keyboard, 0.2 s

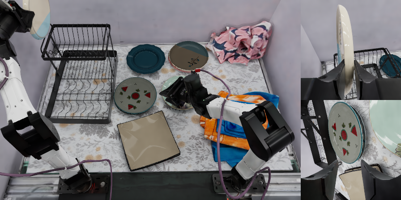R 45 851 537, -53 55 64, 58 79 -21, 40. L -425 506 659, 19 2 98, 98 -4 -19, 13. Camera 964, -2 86 52, 100 2 0

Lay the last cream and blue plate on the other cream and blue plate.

R> d2 r6 s2 L> d13 r3 s6 i1 e1 j1 x13
